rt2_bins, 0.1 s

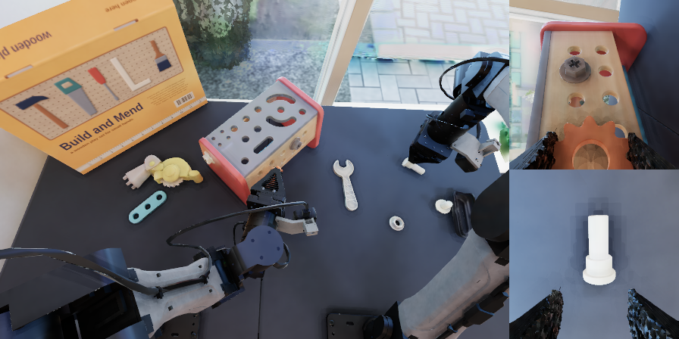R 392 -358 56, -4 0 -100, -84 55 3, 44. L 288 -16 111, 95 -23 -20, -22 -6 -97, 47. Camera 97 5 614, 39 5 -92, 5 -100 -3

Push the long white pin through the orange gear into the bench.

0 128 128 128 128 128 129 132 129 128 128 129 128 128 247
